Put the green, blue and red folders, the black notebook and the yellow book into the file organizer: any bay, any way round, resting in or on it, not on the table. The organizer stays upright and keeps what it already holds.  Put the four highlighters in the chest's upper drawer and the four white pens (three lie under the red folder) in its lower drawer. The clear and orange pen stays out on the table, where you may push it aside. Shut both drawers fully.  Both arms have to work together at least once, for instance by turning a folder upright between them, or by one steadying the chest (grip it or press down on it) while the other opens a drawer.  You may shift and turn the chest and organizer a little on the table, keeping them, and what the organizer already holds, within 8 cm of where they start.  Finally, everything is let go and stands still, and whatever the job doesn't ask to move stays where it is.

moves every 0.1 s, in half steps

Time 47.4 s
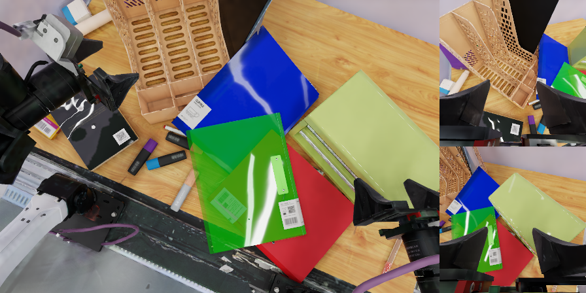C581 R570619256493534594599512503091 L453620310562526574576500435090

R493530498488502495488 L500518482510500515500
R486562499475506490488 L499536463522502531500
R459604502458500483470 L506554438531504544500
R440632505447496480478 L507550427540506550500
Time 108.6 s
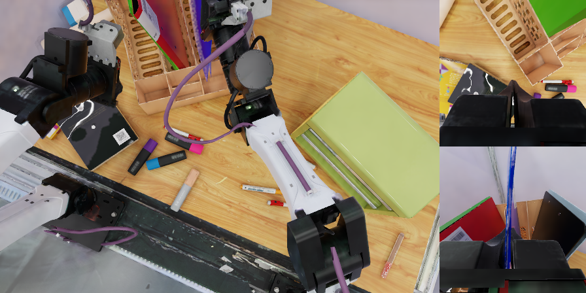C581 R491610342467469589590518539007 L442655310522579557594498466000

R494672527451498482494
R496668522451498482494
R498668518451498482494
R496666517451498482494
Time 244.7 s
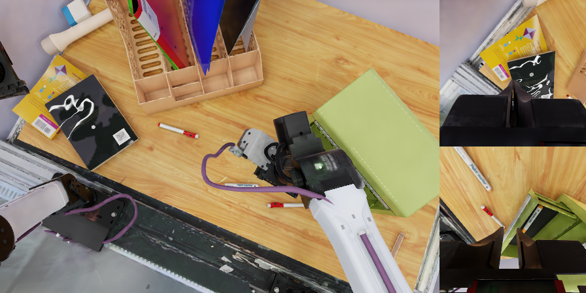C581 R536662258489599509545497589028 L389650306483591539592501539000

R372492477504440534506
R387496478504448531500
R413498478503462524500
R432498480503470519500
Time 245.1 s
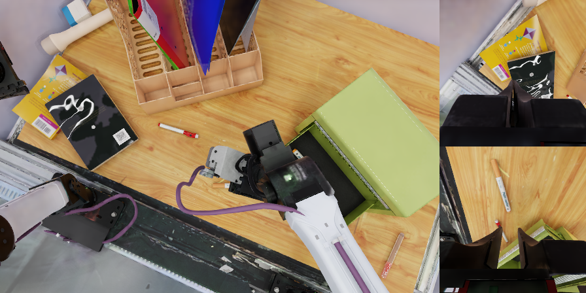C581 R522664255476597505524501597032 L389650306483591539592501539000

R455496486502480514500
R471492491502486511500
R480490496502492509500
R485490498502492509500
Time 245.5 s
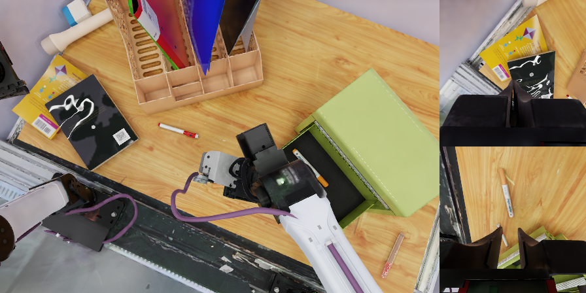C581 R519664254473596504519502598032 L389650306483591539592501539000

R486490496502494506500
R486490496502494506500
R488490495502494506500
R490490495501496504500
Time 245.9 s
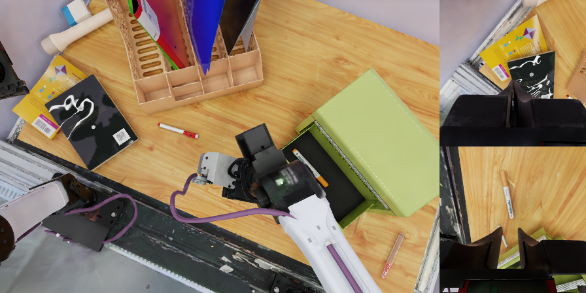C581 R518664254472596503517502598032 L389650306483591539592501539000

R495492497
R497492500
R500494500
hold
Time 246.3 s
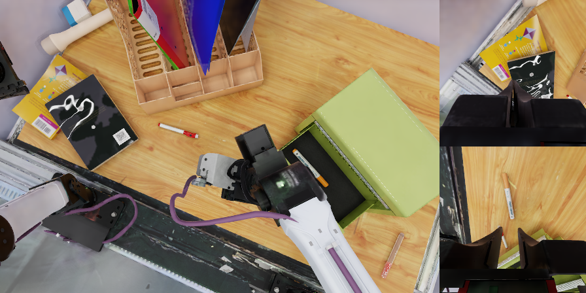C581 R517663253470595503517502599032 L389650306483591539592501539000

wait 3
R488520511504502502500
R476540521510504505500
R469568519508504503500
R467588514505506503500
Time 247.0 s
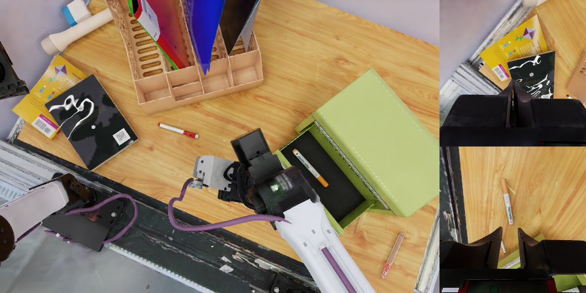C581 R514668254469595506515499599032 L389650306483591539592501539000

R475592509501506501500
R486592505499506499500
R495574507499506499500
R497558508500506497500
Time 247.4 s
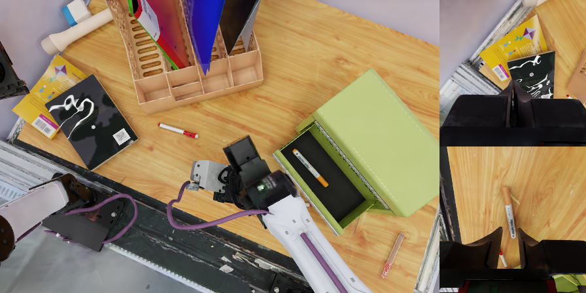C581 R512679253469595505515500599032 L389650306483591539592501539000

R501548504497506497500
R504546499496506496500
R506540498495506494500
R506534498495506494500
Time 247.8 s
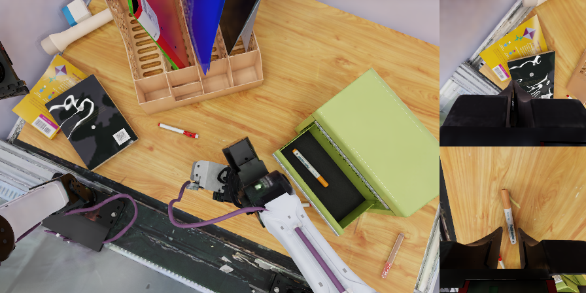C581 R512682253469595505515500599032 L389650306483591539592501539000

R506526500496504496500
R506522500496504496500
R507520499496504496500
R507520499496504496500
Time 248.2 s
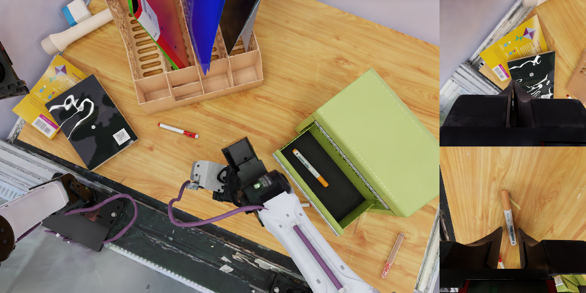C581 R512683253469595504515501599032 L389650306483591539592501539000

R507518499497504497500
R506512500
R506508500
R506508500
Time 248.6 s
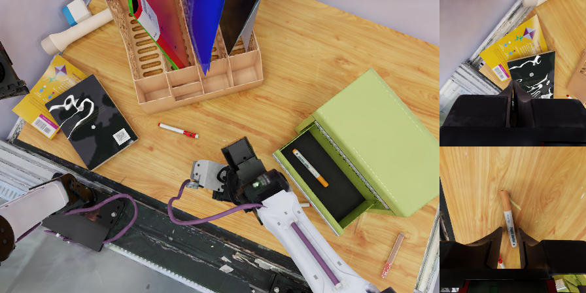C581 R512684253469595504516502599032 L389650306483591539592501539000

R506508500
R506508500
R506508500
R506508500
R506508500
R506508500
R506508500
R506508500
R506508500500500497467
R506508500500500497467
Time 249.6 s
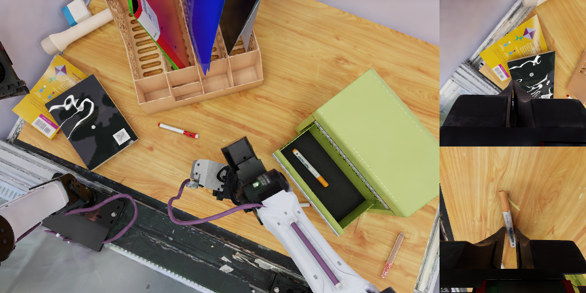C581 R512684253469595505516501599017 L389650306483591539592501539000

R506508498500500497479
R507508493497502497489
R507508493497502497489
R507508493497500497489
R506508495
R506508495
R506508495
R505508493
R505508493
R505508493
R506508495
R507508493
R506508495
R506508495
R505508493
R505508493
R505508493
R512484484492502494490
R519460473488502492490
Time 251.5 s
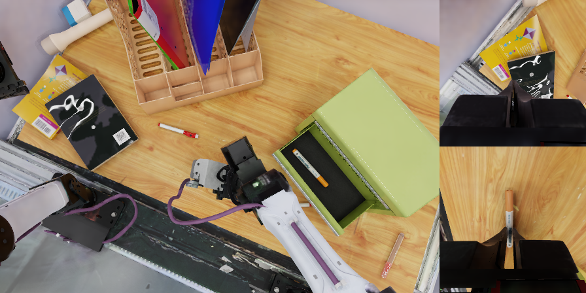C581 R512684253469595505517501599012 L389650306483591539592501539000

R531426475489512494490
R538390482493520495490
R562362498505542503490
R587346516519560510490
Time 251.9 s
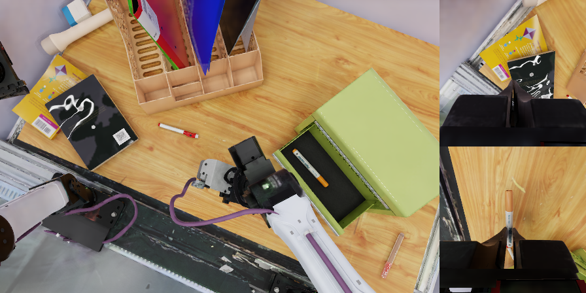C581 R518674250472596503527505596012 L389650306483591539592501539000

R612354515521570511490
R626368506518572508490
R634402506510568505490
R641424514504564502490
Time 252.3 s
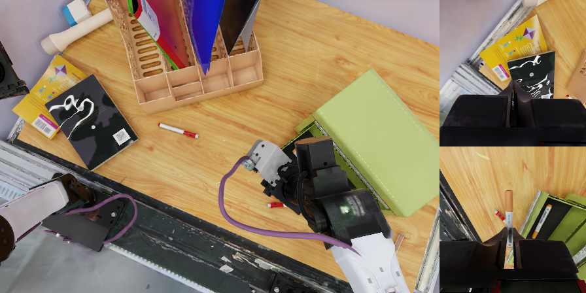C581 R539658252474594521560499580012 L389650306483591539592501539000

R640466536501554499490
R633496553499544496490
R591536551502526496490
R553560547504512496490
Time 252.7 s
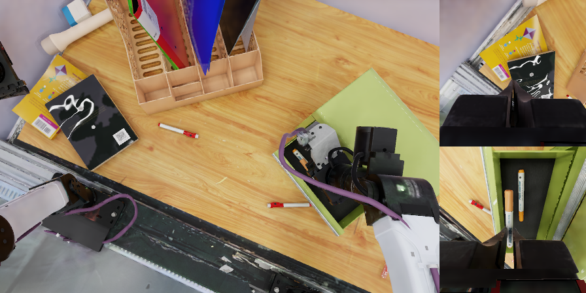C581 R558662256481596522580502561012 L389650306483591539592501539000

R521562535511502498490
R506566524511498498490
R503556516509496498490
R501542513507496499490
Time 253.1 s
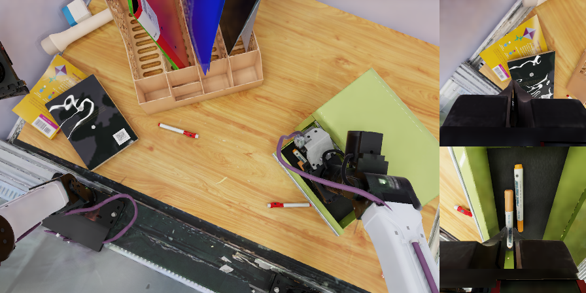C581 R559675256481596520580503560012 L389650306483591539592501539000

R503516516507496499490
R502500514507496499490
R501492516507496499514
R501492513507496499507
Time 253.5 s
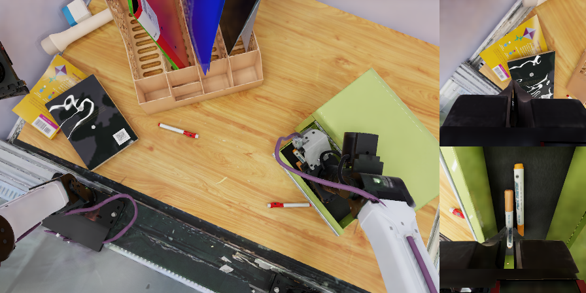C581 R559677256481596520580503560017 L389650306483591539592501539000

R501492513507496499506
R501492510506496500500
R500492508506496500500
R500490508506496500500
R500490508506496500500
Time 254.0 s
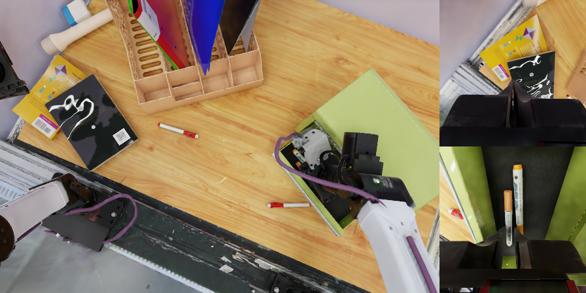C581 R559677256481596521580502560019 L389650306483591539592501539000

R500490508506496500500
R498490507
R498490507
R498492507
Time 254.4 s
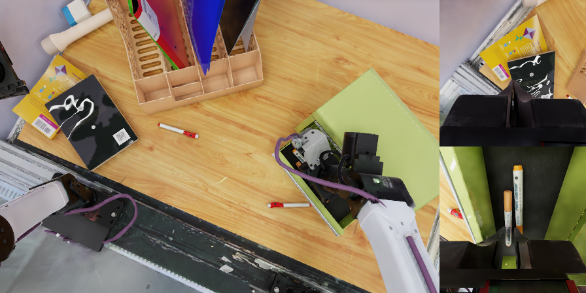C581 R560677257481596521579502561019 L389650306483591539592501539000

R500492506
R498492504
R498492504
R498494504
R500496503
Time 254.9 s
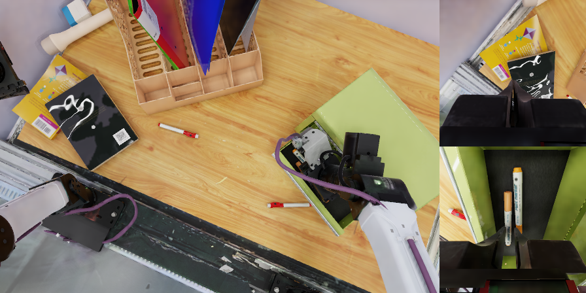C581 R559676257481596523579501562019 L389650306483591539592501539000

hold
hold
R499472484492500500500
R500446467485496498500
R503410468486480491500
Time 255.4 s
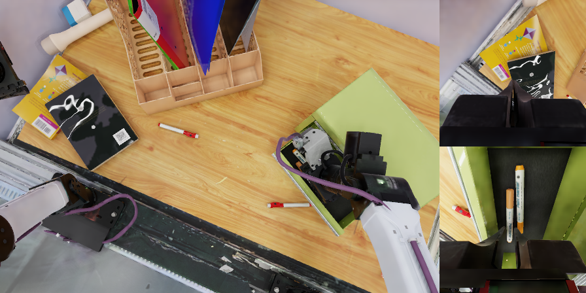C581 R559673256481596520578503562019 L389650306483591539592501539000

R506384471491462481500
R503408470493442471504
R499442466492430464500
R484482452485424462507
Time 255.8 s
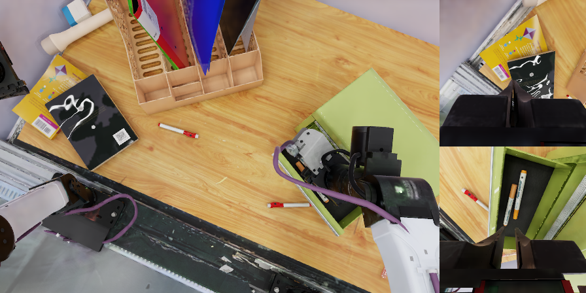C581 R558659256485597519560493579023 L389650306483591539592501539000

R478500448481424463500
R459510445481426466507
R448518439479428468505
R443528436478436472506
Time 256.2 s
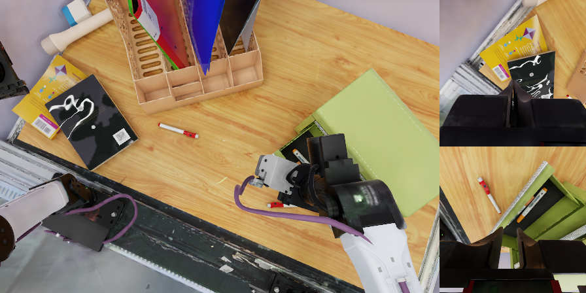C581 R548659251492599511525492596030 L389650306483591539592501539000

R447532435476446476500
R461530444480458480500
R470528452481468482500
R491524463484482485500
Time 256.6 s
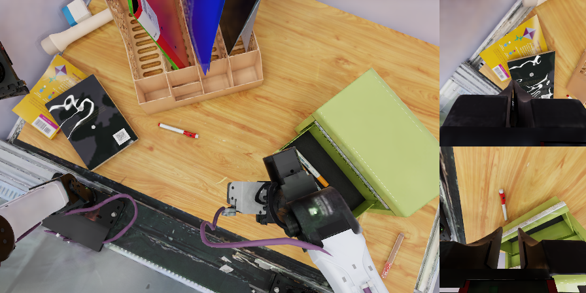C581 R538661245494600505502495600032 L389650306483591539592501539000

R504520472485490486500
R517520477485496486500
R520520477487498485500
R520518477487498485500
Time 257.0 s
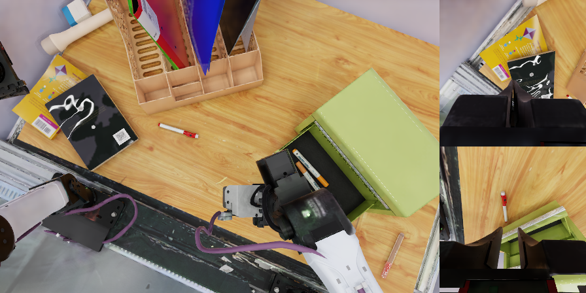C581 R537661245495600504499496600032 L389650306483591539592501539000

R520518477488500487500
R517516480488500489500
R512510487492500491500
R505502493
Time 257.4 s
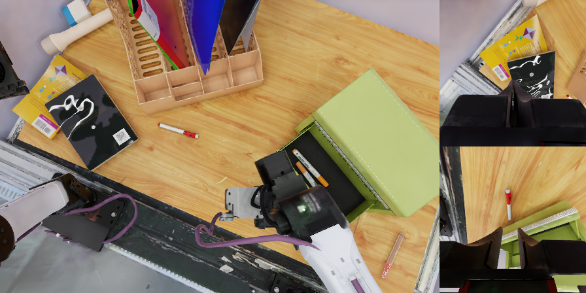C581 R539663242500600499499501600032 L389650306483591539592501539000

R503500497
hold
hold
hold
R494522511505500503500
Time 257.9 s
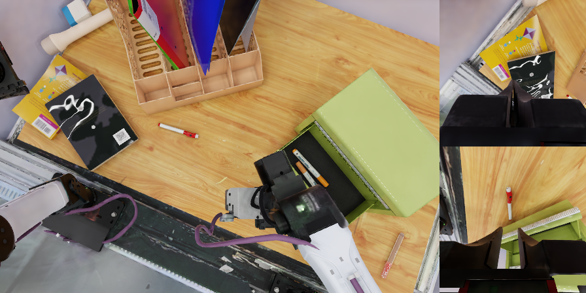C581 R540664242501600499499501600032 L389650306483591539592501539000

R489544521511500506500
R489572518511502506500
R487586522511502506500
R489582521510502505500
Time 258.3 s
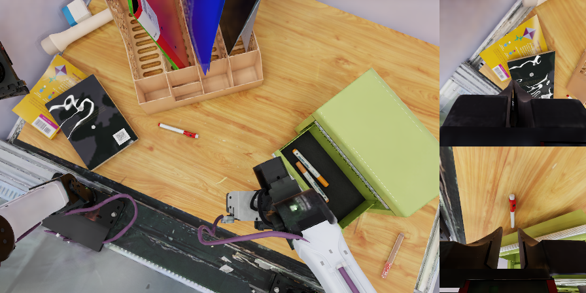C581 R540674240502600497499503600032 L389650306483591539592501539000

R489574518508500506500
R489554521510500505500
R490542519508500506500
R491532516505502503500
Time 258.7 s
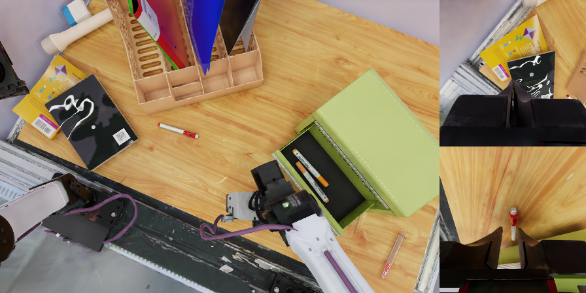C581 R541683240502600497499503600032 L389650306483591539592501539000

R494528511
R495520510
R495512510
R495508510
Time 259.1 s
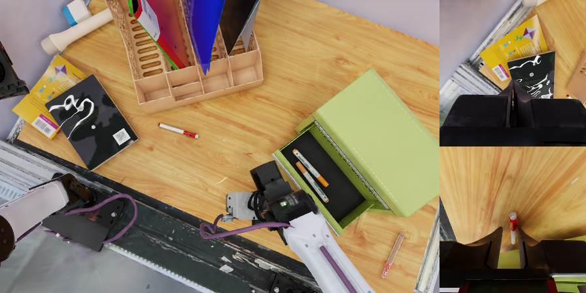C581 R541685240502600497499503600032 L389650306483591539592501539000

R495508510
R494508511
R494508511
R495508510
R495508510
R495508510
R495508510
R495508510
R495508510
R495508510
R495508510503500503468
R495508510503500503468
R496506504500502503479
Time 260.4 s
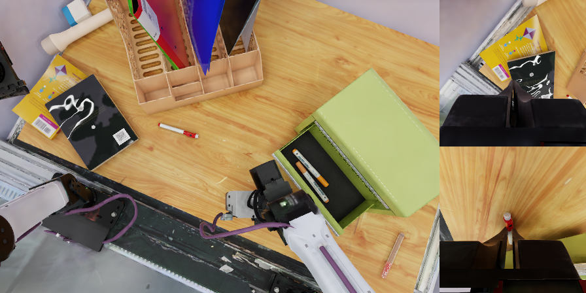C581 R540685241502600499499501600010 L389650306483591539592501539000

R497506500499502501490
R496506498499500501490
R497506500499500501490
R497506500
R497506500
R497506500
R497506500
R497506500
R497506500
R497506500
R497506500
R497506500
R497506500
R497506500
R497506500
R497506500
R479502492496504501490
R461498486494506500490
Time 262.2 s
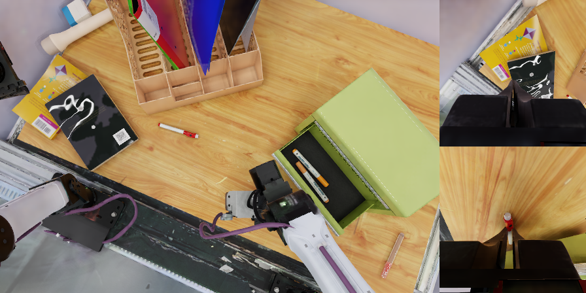C581 R540685241503600500499500600010 L389650306483591539592501539000

R453478477490508498490
R446458470486508499490
R454420463486524499490
R467384463488538495490
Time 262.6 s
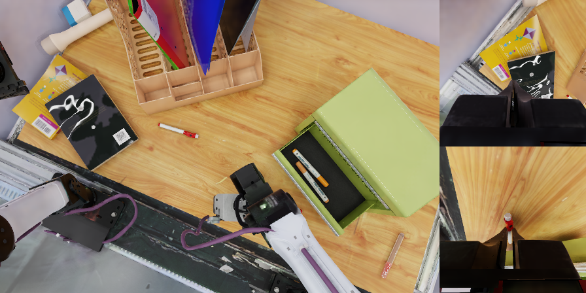C581 R533681238505600495502505600010 L389650306483591539592501539000

R469372468492556491490
R469372471495568488490
R509390516505566490490
R553406563513562491490
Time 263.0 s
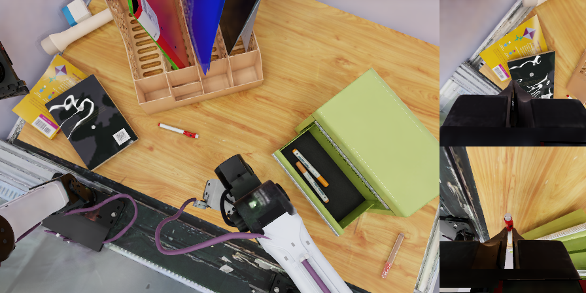C581 R528666239505600494528504596010 L389650306483591539592501539000

R598430598518552490490
R622444619520546490490
R623452629525538489490
R618454636529532490490
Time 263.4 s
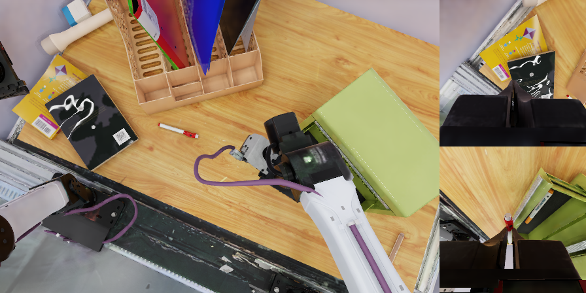C581 R545661256507600500554496584010 L389650306483591539592501539000

R592486619527522492490
R568520597526514493490
R536552559517506495490
R516568534513500496490
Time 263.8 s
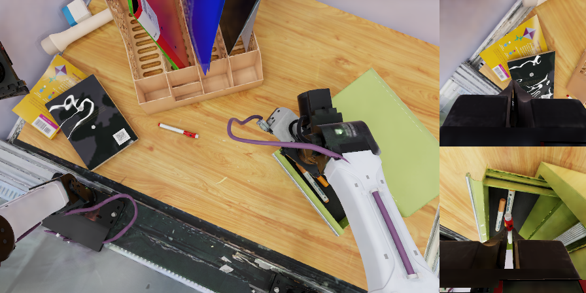C581 R555667267509599507563489577010 L389650306483591539592501539000

R511562512506498498490
R507548505503498497490
R505520512506498498490
R505502512506498498490
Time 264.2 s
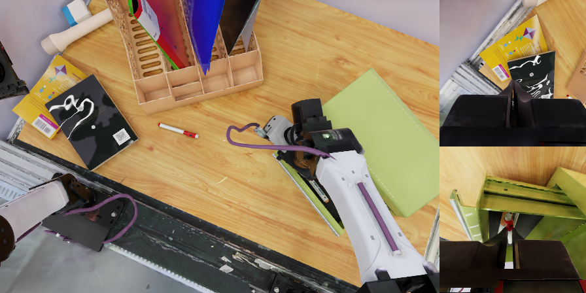C581 R556676265510599505562490578010 L389650306483591539592501539000

R505492512506498498514
R505490509504498496507
R507490507503498497506
R505490506
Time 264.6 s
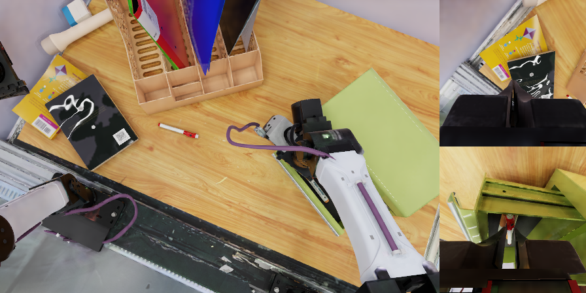C581 R556676266510599506562490578017 L389650306483591539592501539000

R505490506
R505490506
R505490506
R505490506
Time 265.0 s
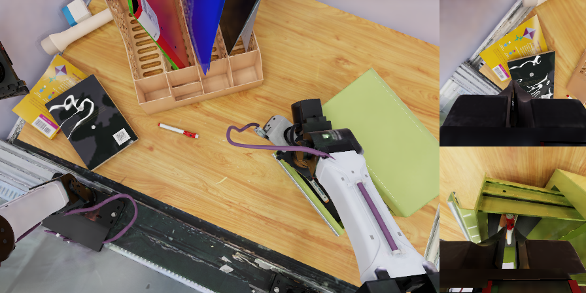C581 R556676266510599506562490578017 L389650306483591539592501539000

R505490506
R502492506
R502492506
R501492504
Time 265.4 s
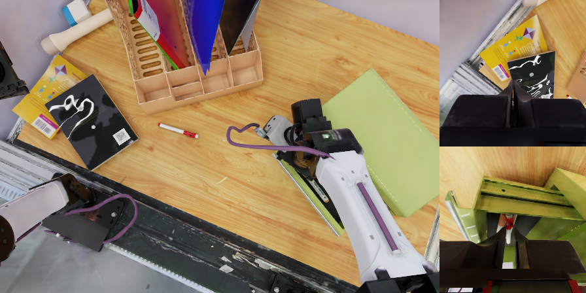C581 R556676266511599506561489578017 L389650306483591539592501539000

R501492504
R501492504
R501494504
R500494503
hold
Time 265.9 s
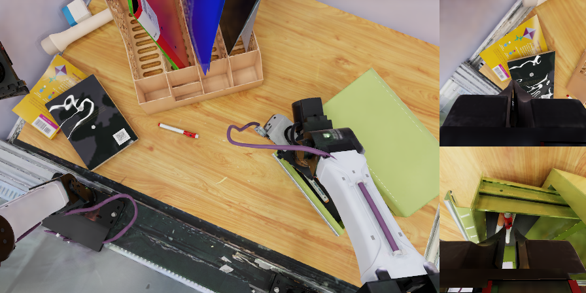C581 R556675267511599506561488578017 L389650306483591539592501539000

hold
hold
R501472486494500500500
R500446473489500499500
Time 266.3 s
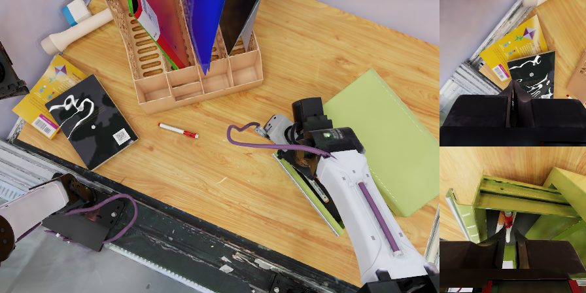C581 R556674266511599505561489578017 L389650306483591539592501539000

R475412484493496507500
R451390496499492514500
R396420512507480529500
R347462518509470540500
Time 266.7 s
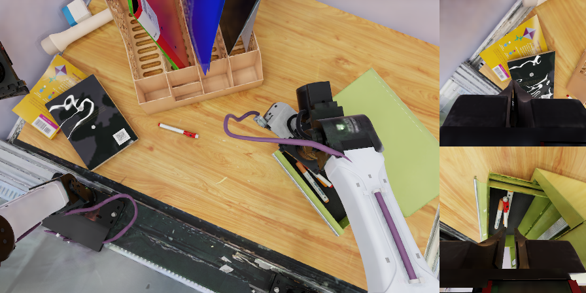C581 R551660270506599510559489580017 L389650306483591539592501539000

R315502515504464547506
R306520517504464550506
R308522537508470554508
R309526550510474556500
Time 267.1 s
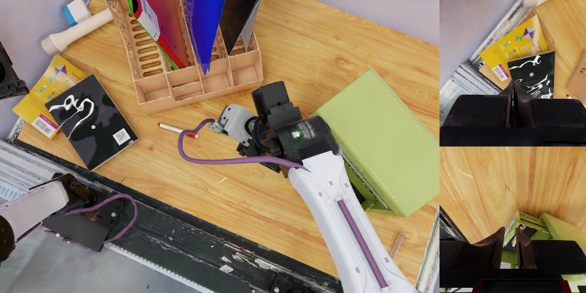C581 R525659272484598512543496590024 L389650306483591539592501539000

R307522560511478560506
R303518568515480565500
R309514568518482565505
R315510569518484565500
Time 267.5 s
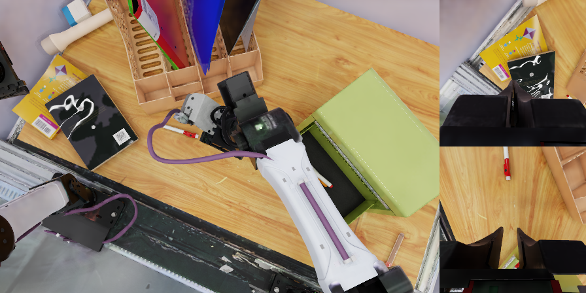C581 R502662280460590515535500594030 L389650306483591539592501539000

R336508560515488556500
R357508553513490550500
R387510536509492537500
R409512527505492530500
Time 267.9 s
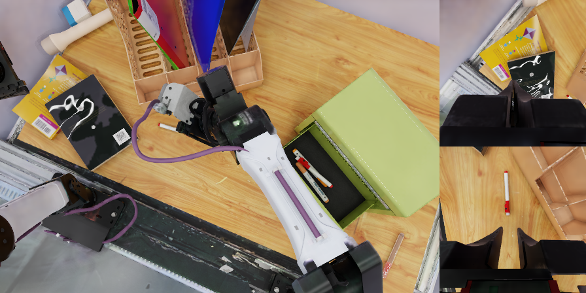C581 R486664287445581519532500595031 L389650306483591539592501539000

R432508517504494523500
R447506510502494517500
R460502503501494516500
R463504501499494514500
